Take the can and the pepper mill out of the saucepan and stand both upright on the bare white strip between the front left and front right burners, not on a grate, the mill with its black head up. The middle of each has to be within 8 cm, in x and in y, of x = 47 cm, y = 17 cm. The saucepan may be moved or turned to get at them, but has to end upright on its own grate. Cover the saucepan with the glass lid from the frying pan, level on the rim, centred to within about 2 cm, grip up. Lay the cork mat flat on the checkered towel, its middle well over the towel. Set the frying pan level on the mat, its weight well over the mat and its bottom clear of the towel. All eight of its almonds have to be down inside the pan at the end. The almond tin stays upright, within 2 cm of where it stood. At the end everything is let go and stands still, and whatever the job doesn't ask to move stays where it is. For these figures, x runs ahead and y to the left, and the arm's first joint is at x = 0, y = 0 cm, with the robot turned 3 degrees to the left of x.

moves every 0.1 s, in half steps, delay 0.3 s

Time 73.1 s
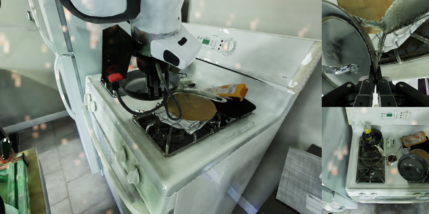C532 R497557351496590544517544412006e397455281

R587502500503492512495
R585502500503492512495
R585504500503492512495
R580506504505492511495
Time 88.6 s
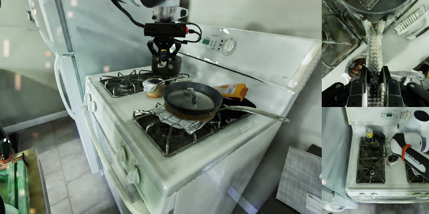C532 R506553418504597523600499490029e427464315

R517500522501494504490
R515500523501496504490
R515500523501496504490
R515500523501496504490
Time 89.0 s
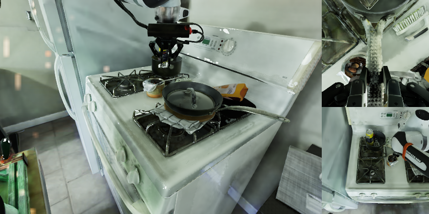C532 R507553418503597523600498493029e427465315

R513500523
R511500524
R509500522
R506500521
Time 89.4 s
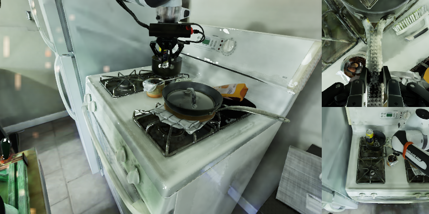C532 R508553418502597522600499495029e428465316

R504500522
R503498518
R501498516
R500498515
